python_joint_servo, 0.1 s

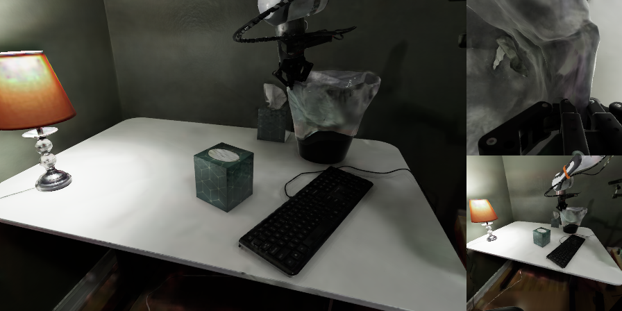R joints -9 36 -29 -83 6 114 9, 577 -395 234, -15 -14 -98, 69 69 -20, 7. Camera 317 500 451, 43 -79 -43, -88 -47 0
arm.servo_j([-0.153, 0.633, -0.505, -1.453, 0.098, 1.994, 0.156])
arm.gripper.move(0.007)

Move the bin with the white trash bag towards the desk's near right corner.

arm.servo_j([-0.153, 0.633, -0.505, -1.452, 0.098, 1.993, 0.156])
arm.gripper.move(0.000)
